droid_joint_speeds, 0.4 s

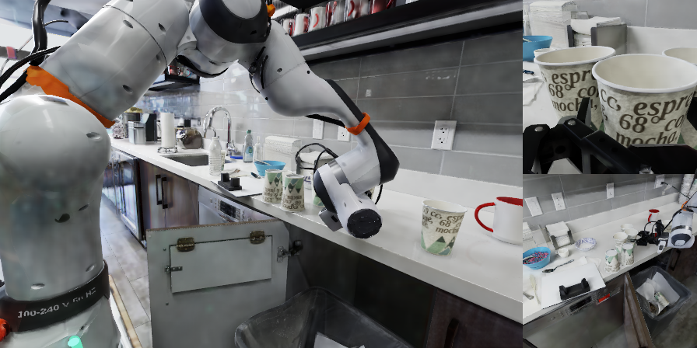R joints 8 40 -24 -112 130 100 33, 743 16 81, 76 65 -4, 65 -76 -1, 88. Camera 4 -441 297, 63 75 -21, 77 -64 3

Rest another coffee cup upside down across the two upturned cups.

[0.03, 0.01, -0.03, 0.00, 0.02, -0.01, 0.01, 0.00]
